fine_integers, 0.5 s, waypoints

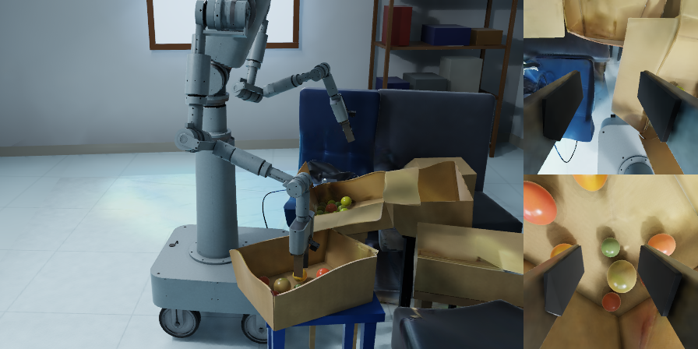R 343 -503 133, 0 0 -100, -22 -98 0, 55. L 513 171 393, 40 1 -92, 0 -100 0, 57. Base. Head -24 71. Camera 393 -2062 1027, -11 93 -34, 99 11 0
34314,-50310,13331,-31200,3478,-8,5529,51298,17149,39278,-30713,-30,-6357,5652,0,0,0,-4193,12393

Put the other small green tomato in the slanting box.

33917,-50356,11731,-31200,3478,-8,5513,51251,17166,39208,-30717,-12,-6342,5513,-6,-7,13,-4176,12374
